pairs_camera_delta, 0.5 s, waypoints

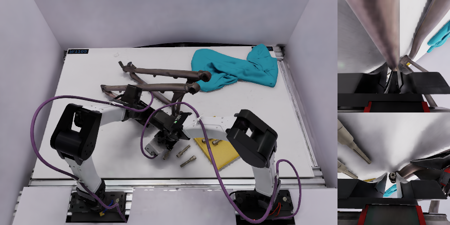R 18 73 1028, -17 18 97, -72 -69 1, 28. L -49 31 1057, 45 12 88, 50 -85 -14, 28. Camera 953, -2 -51 -86

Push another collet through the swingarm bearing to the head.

R: position x=-3 y=-1 z=-1 rotation rx=+0.3 ry=-0.7 rz=+0.2 grip=+1 | L: position x=-2 y=-4 z=+1 rotation rx=+0.1 ry=-0.2 rz=-0.2 grip=-28
